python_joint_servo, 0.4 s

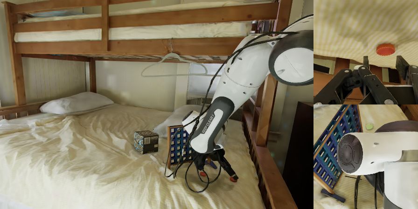R joints 32 43 -40 -115 -4 121 133, 454 -165 155, -50 -43 -75, 69 -72 -5, 47. Camera 193 593 609, 70 -68 -20, -69 -72 4
arm.servo_j([0.551, 0.757, -0.693, -2.000, -0.068, 2.115, 2.313])
arm.gripper.move(0.047)

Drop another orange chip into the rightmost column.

arm.servo_j([0.526, 0.805, -0.679, -1.980, -0.055, 2.149, 2.311])
